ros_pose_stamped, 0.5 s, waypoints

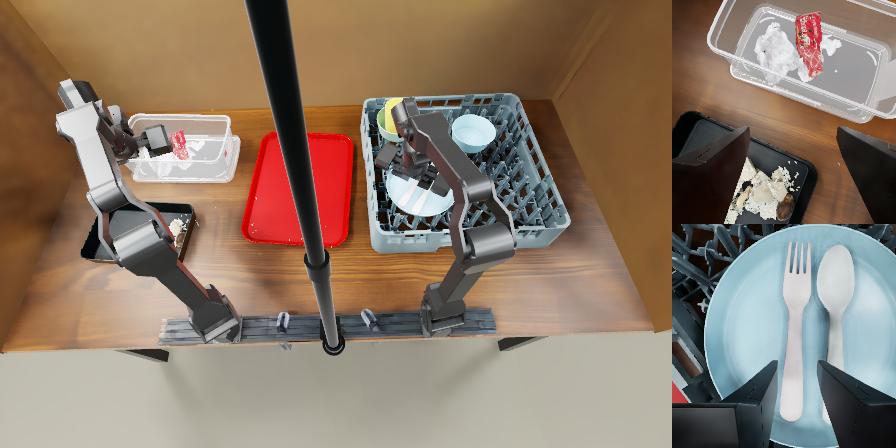R 332 -219 147, 22 -17 -96, -56 -83 2, 27. L 374 453 226, 47 16 -87, 32 -95 -1, 60. Camera -181 -22 859, 48 0 -87, -2 -100 -2
right_pose: {position: {x: 0.3321, y: -0.2194, z: 0.1474}, orientation: {x: 0.947, y: -0.288, z: 0.131, w: 0.049}}
right_gripper: {position: 0.0270}
left_pose: {position: {x: 0.3741, y: 0.4530, z: 0.2264}, orientation: {x: -0.954, y: -0.154, z: -0.254, w: 0.044}}
left_gripper: {position: 0.0600}

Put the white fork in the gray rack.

right_pose: {position: {x: 0.3255, y: -0.2285, z: 0.2372}, orientation: {x: 0.962, y: -0.212, z: 0.171, w: 0.034}}
right_gripper: {position: 0.0281}
left_pose: {position: {x: 0.3742, y: 0.4528, z: 0.2265}, orientation: {x: -0.954, y: -0.154, z: -0.254, w: 0.044}}
left_gripper: {position: 0.0602}
